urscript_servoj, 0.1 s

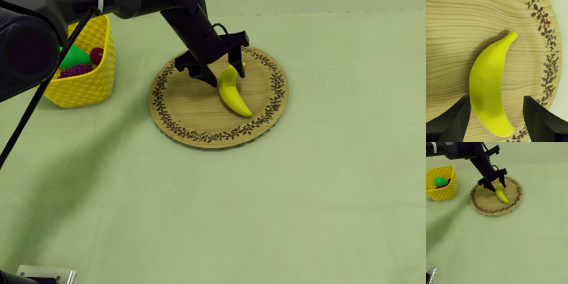R joints -27 132 -103 -19 53 -20, 424 -285 59, 8 -35 -93, 3 -94 35, 56. Camera -31 -333 511, 54 12 -83, 5 -99 -11
servoj([-0.4789, 2.3106, -1.8022, -0.3344, 0.9282, -0.3522])
rq_move(116)

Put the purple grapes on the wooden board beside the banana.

servoj([-0.4211, 2.1908, -1.7949, -0.2704, 1.0535, -0.3526])
rq_move(115)
